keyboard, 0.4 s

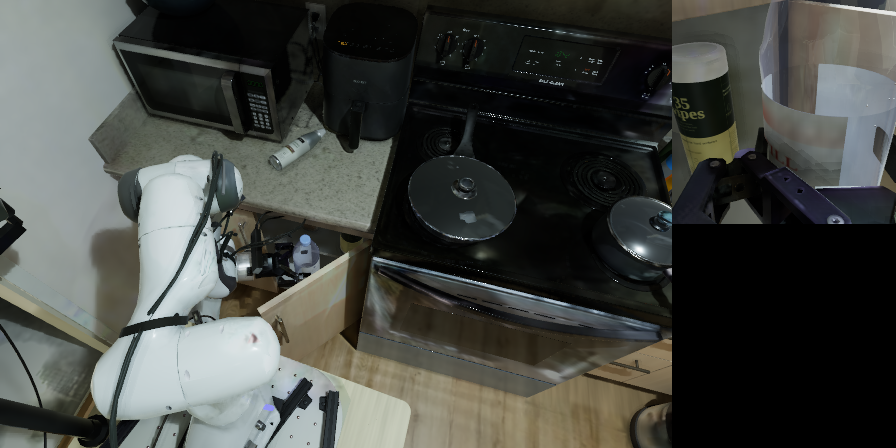R -88 1082 570, 97 17 16, 16 2 -99, 79. Camera 892, 0 83 55, 100 0 0

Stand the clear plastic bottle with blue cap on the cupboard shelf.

> d7 f37 w9 q1 l1 x39
